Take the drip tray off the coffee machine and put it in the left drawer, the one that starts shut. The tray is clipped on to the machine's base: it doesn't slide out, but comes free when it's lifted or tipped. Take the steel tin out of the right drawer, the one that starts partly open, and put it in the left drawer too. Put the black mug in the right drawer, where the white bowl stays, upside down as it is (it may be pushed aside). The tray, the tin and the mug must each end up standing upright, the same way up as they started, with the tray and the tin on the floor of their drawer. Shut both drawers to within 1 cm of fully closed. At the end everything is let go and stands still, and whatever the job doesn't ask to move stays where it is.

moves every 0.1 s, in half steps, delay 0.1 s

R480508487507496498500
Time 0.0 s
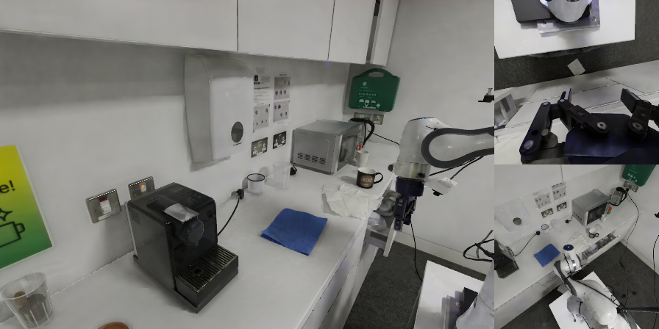C521 R623620411493597478427480434088e704527337

R460518476514490495500
R437528462520486493500
R423534453525484492500
R418536447525484492500
R439526463518490494500
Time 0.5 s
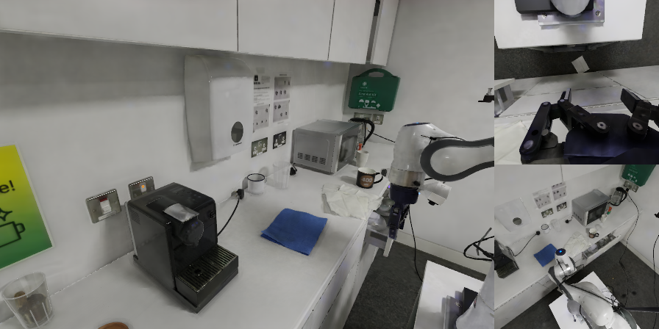C521 R613624405499599490434492426088e703526338

R439528463518490494500
R435528464518490494500
R424534457522488493500
R435528462518490494500
R434528459518490494500
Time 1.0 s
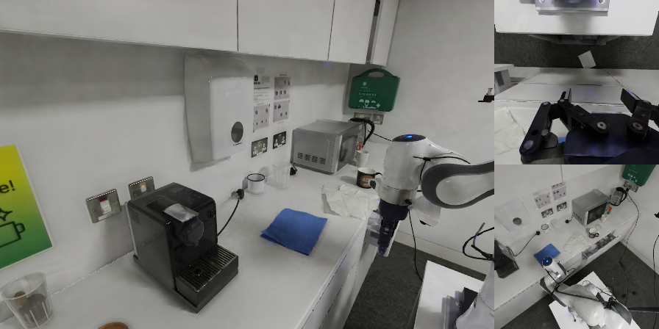C521 R602629398504600503440505420088e698523341

R427526462518488492500
R418528458523486491500
R430522467518488492500
R428526466521486491500
R424528467523484491500
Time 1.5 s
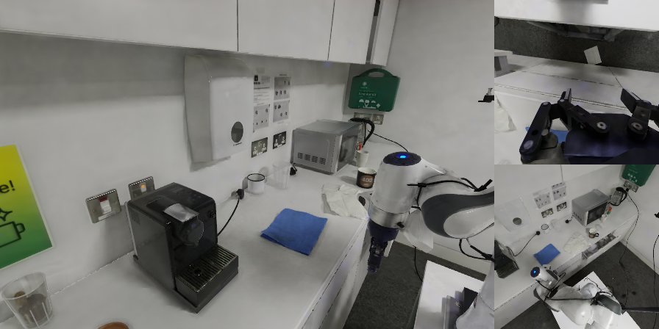C521 R592634390508599515448517416088e688519344

R420530466525484492500
R420538464529478491500
R421542469533474491500
R425548478535470492500
R430550481535470492500
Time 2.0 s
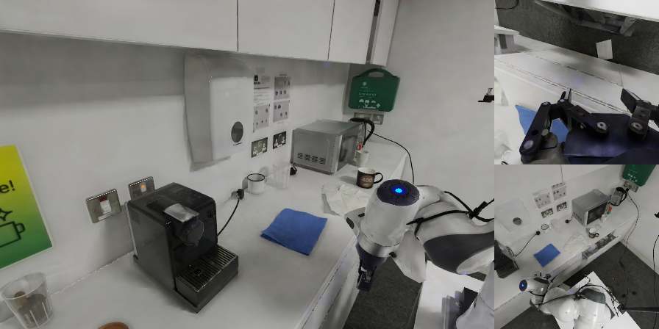C521 R580640384509593536463537415088e674516347

R440552485534468494500
R443552488534466496500
R449552490534466496500
R454550493533466498500
R460550496534466496500
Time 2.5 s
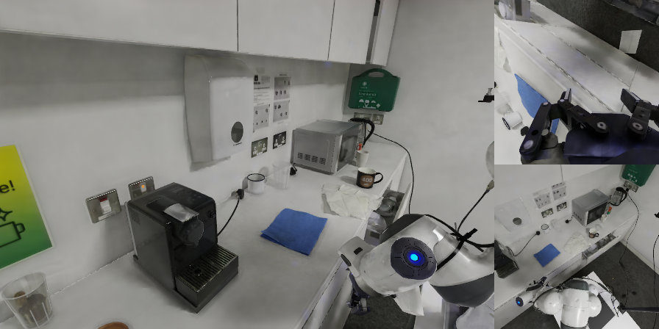C521 R572649382501580560485559421088e658516354

R464548497534466496500
R466550498534466496500
R467550498533466498500
R470552497533464498500
R472552495535462498500
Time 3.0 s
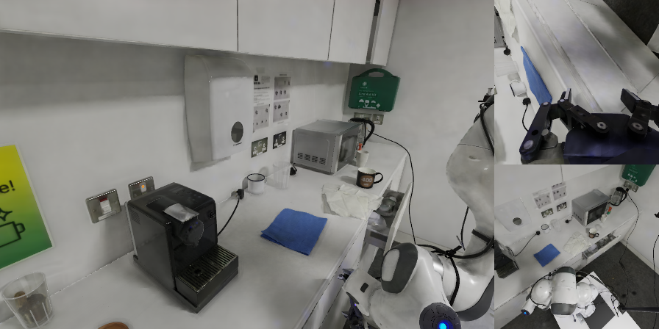C521 R569658383487564576505577436088e641520366

R474554498535462498500
R475554500535462498500
R477552501533466498500
R479548501531470499500
R481540502527474500500
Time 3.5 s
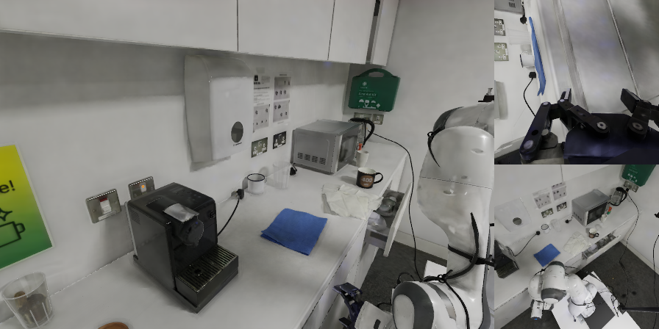C521 R567666384469546583521589458088e624529372

R482528500516482500500
R484522500514486501500
R481516502514486503500
R481514504516484504500
R485518503516484502500
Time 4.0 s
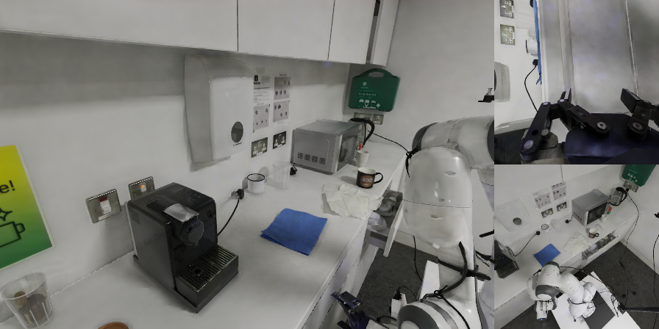C521 R566670384461539583526592469088e616536373

R487520501516484502500
R487516501512488503500
R488510499507492504500
R488504499503496503500
R487500501
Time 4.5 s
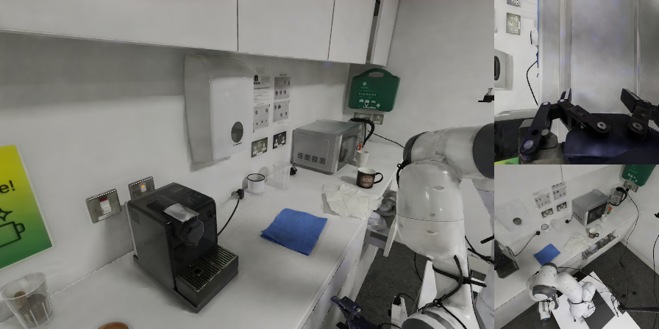C521 R565673384455534583529593478088e611541372

R487496501
R489496502
R492498500
R494498501
R498500500
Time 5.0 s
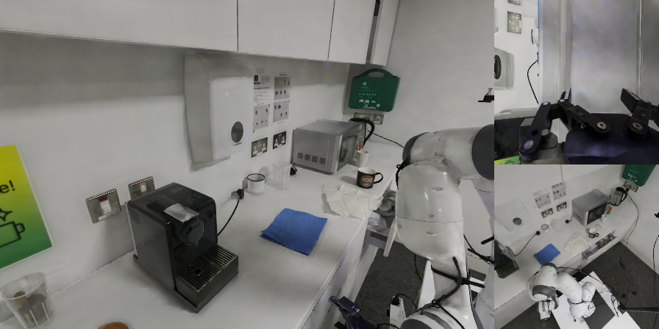C521 R564673384454533583528594479088e611541372

hold
hold
hold
R489504510
R479506518
R471510526
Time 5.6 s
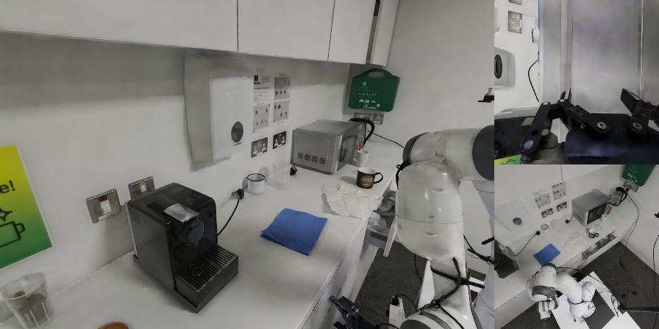C521 R562673385453532583527594479088e610541372

R466514529
R469518527
R472518524
R477518519496500493500
R480518516496500493500
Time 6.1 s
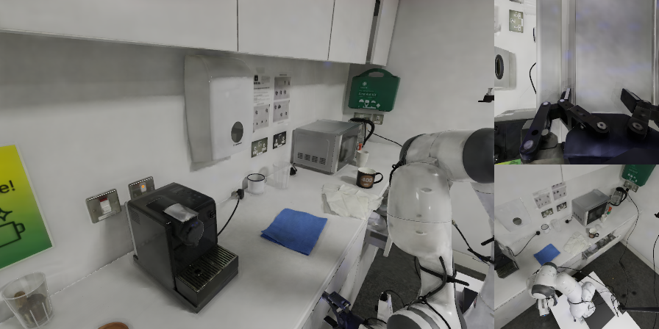C521 R557673389453530583524595480088e609543373

R487520509495500488500
R492524506491500486500
R498528501488500481500
R500528500486500480500
R510522494488500481500
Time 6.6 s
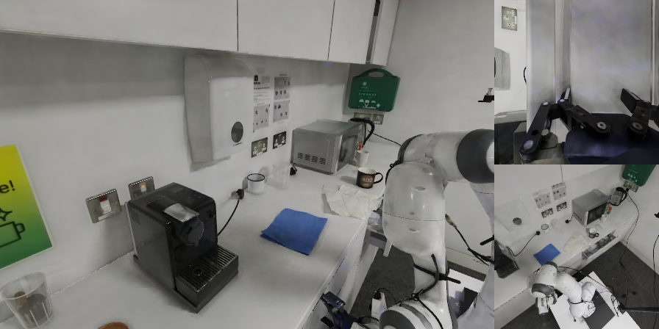C521 R556676391454533582527594478088e609543375

R518520486488500481500
R528520478485500478500
R536522472483502477500
R544520463478502472500
R553518457475504467500
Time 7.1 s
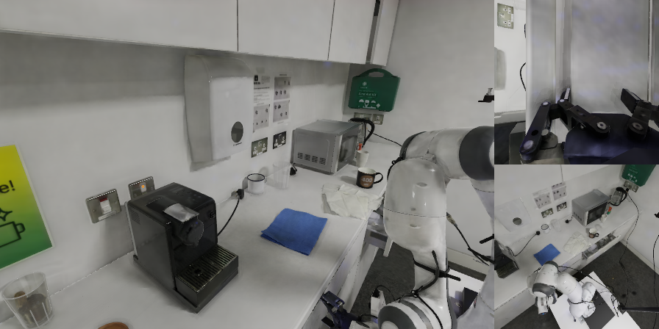C521 R556676390455537581531592476088e611541375

R559518452472502462500
R564516449472502462500
R564514449472502462500
R566514448472502462500
R579512439478504464500
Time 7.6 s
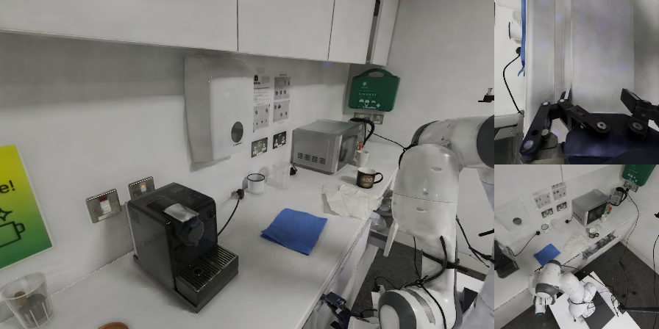C521 R562676386465552578544583464088e617535375

R591512429483506467500
R604512418489508471500
R612512412492510473500
R609512413493510476500
R609510413495510476500
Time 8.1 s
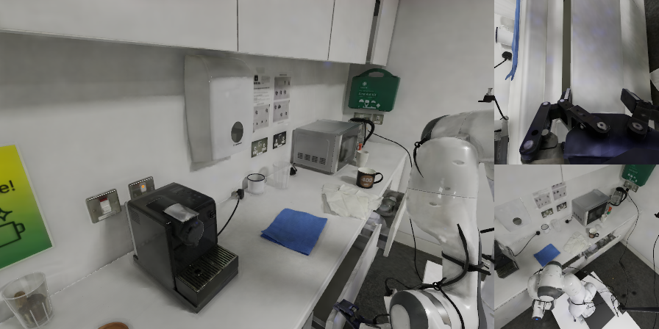C521 R574676376477558578551576458088e620532372

R607510415497510477500
R602510418497510477500
R602510420497510477500
R602510420497510477500
R597510421497512477500
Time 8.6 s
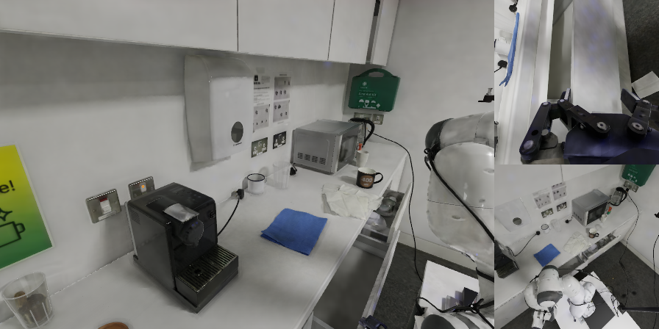C521 R587675366486558580554572457088e620532366

R597508421497512477500
R600508419499514477500
R580508433498512481500
R570508441497512485500
R561508445495510486500
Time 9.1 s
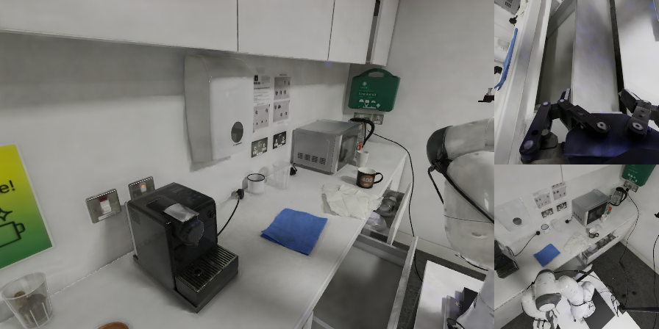C521 R602675355495557582558568456088e618534360

R558506448495510488500
R558504448495510488500
R548488456498510493500
R535470465499508498500
R522448478506506508500
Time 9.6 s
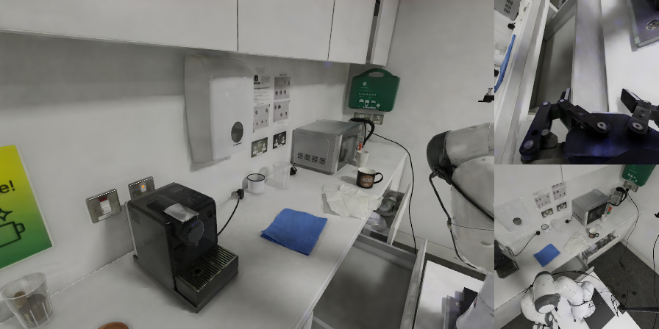C521 R607674351499557582559567454088e617535358

R509428490514504518500
R496414501523504526500
R488408505525502531500
R486408507525502533500
R488410507525502533500
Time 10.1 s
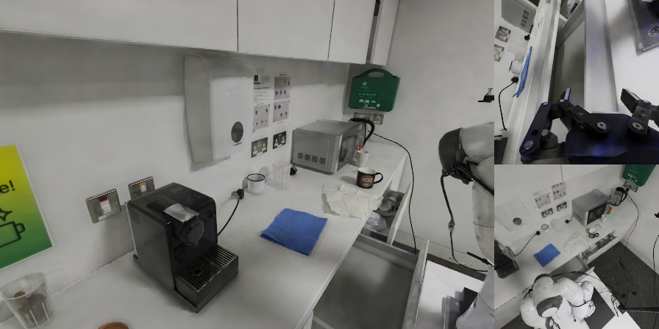C521 R606663350493546588548579463088e621532354

R495432505517504523500
R501454502509504513500
R504472501505506505500
R506480501501506502500
R508482502
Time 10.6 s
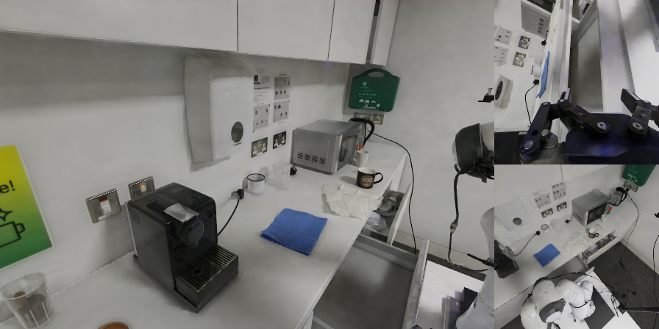C521 R605657351488539591540586469088e624530351

R508484500
R506484499
R502488499
R500492498
hold
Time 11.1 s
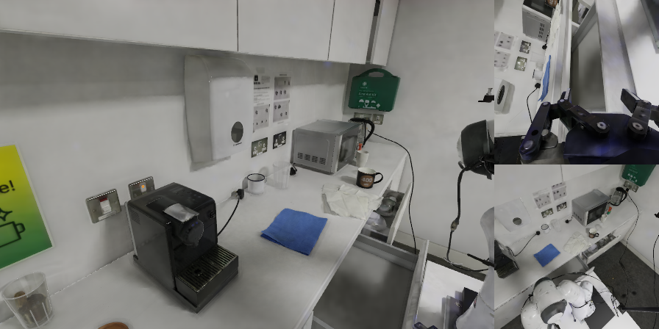C521 R606655351490538592538587468088e626529351

hold
hold
R502504500
R502504500
R502504500
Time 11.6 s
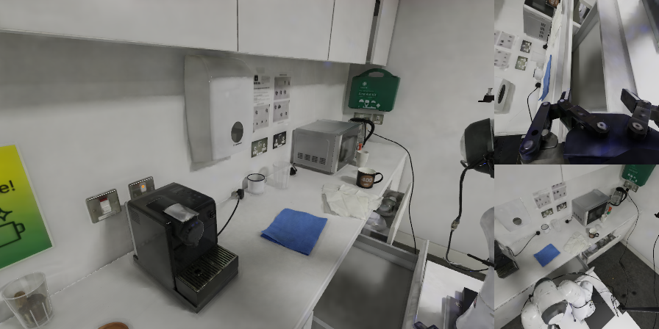C521 R605654351490538592539586469088e627528351

R502504500
R502504500
R502504500
hold
hold
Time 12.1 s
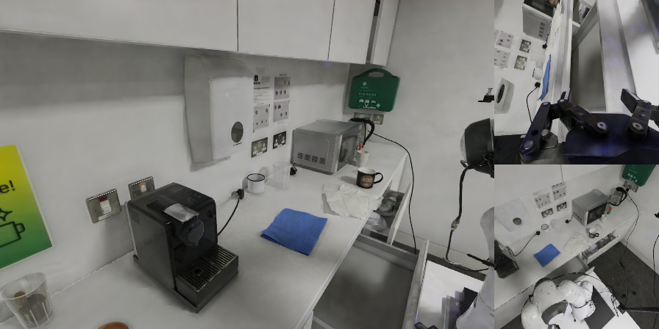C521 R606654351490538592540586468088e628528351

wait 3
R479484501501498504500
R458466502502494509500
R421440502505488514500
R387418501506482518500
R376416501506480520500
R380420502506480518500
R390430502505480515500
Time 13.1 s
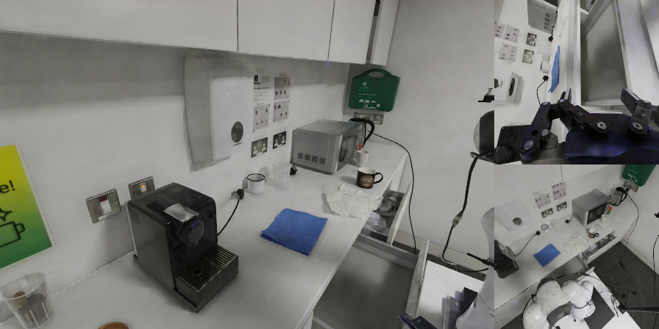C521 R591645351480536591534590472088e634524351

R416450500503484511500
R413460502502484509500
R407466502500484508500
R394466505500482508500
R410472505499486506500
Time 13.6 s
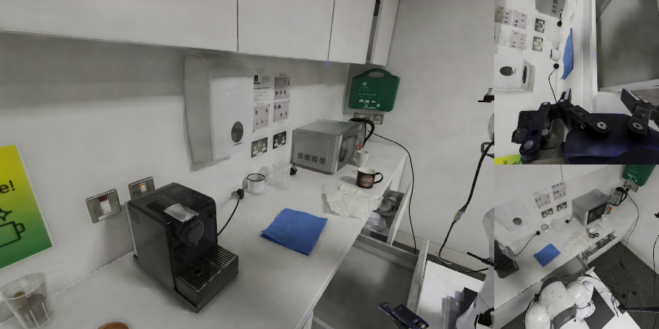C521 R578637351470533589531592476088e640521352

R408476507499486506495
R402478505499484506495
R392480505496482507500
R408484505497486505500
R408484507497486503500
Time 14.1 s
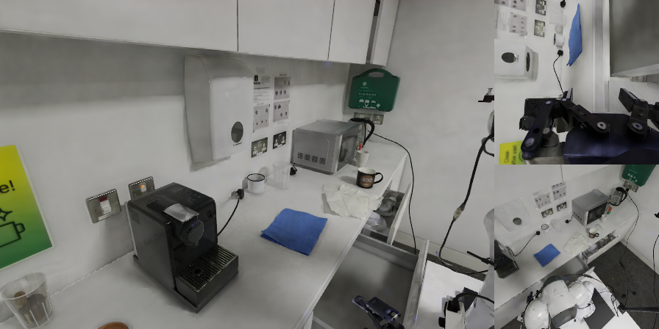C521 R561634353459533585529593477083e640521354

R402484505497484503500
R391484507497482505500
R408486507497484505500
R407488509497484503500
R402490507497484503500
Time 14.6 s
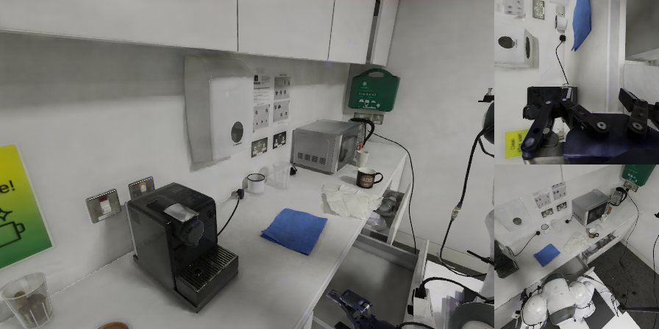C521 R546631354451534580529593478083e639521356

R391490507497482505500
R408494507497486503500
R405500510497486503494
R401506511497486503494
R390508513495484503500
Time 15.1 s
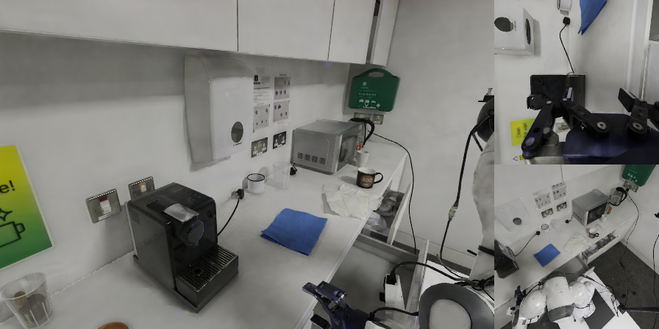C521 R531626355442533574527594480077e637522358

R406512512496488501500
R403518518496488501500
R400520521496488501500
R391522527496486501500
R406524525496488501500
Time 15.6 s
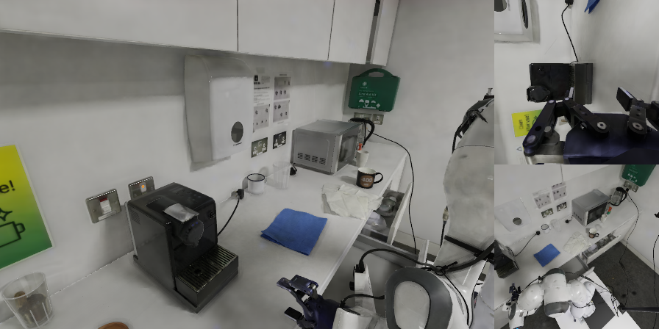C521 R516625358435533568527594480077e632524362

R404528530498490501500
R403532534498490501500
R396534539498488501500
R410534534496490501500
R410540540496492501500
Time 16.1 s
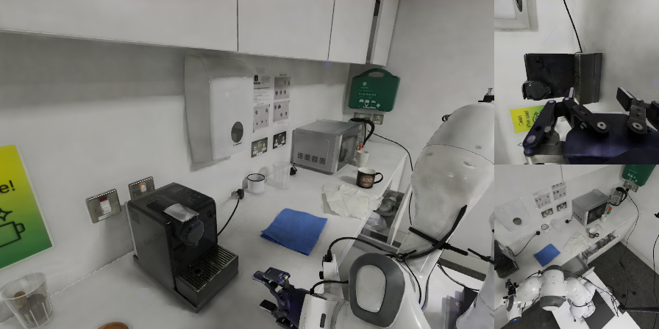C521 R502626363430532563526595481077e626527366

R412542542498492501500
R412542542498492500500
R418542542498492500500
R435540532498494500500
R444538526
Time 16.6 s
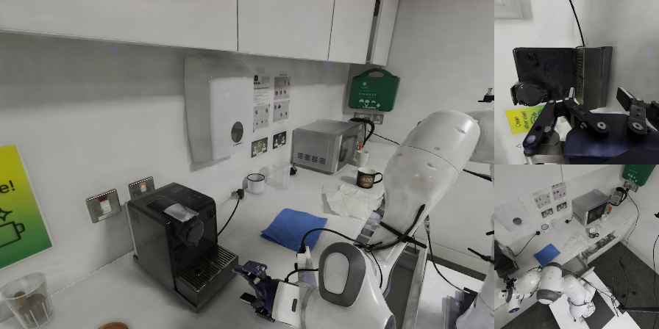C521 R490629370427533560526594481077e620532371

R450536521500496500500
R452534519
R456532520500494500500
R460532521
R464532520
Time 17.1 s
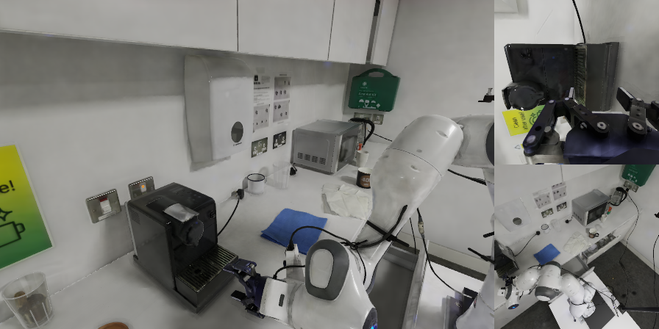C521 R486630372426533559526595481077e617535373

R464532520
R465534518
R467534517
R474532514
R476530513
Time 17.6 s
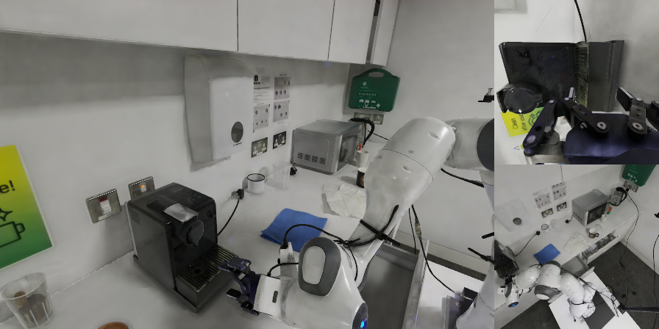C521 R483631374425533558526595481077e616536374

R481528510
R481528510
R483528510
R483528510
R486526509
